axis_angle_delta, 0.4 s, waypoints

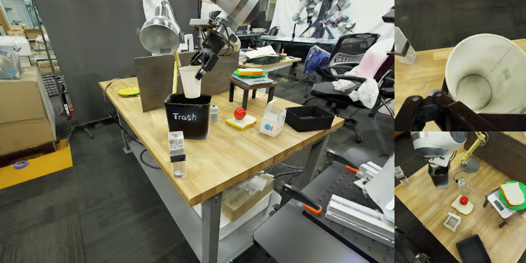R 644 145 262, 12 64 -76, 98 -19 -1, 83. Camera 24 571 445, 71 -51 -49, -59 -81 -2

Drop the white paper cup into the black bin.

position: 2.0 0.3 -6.1; rotation: 0.56 -0.48 -0.68 2.3; gripper: 8.3
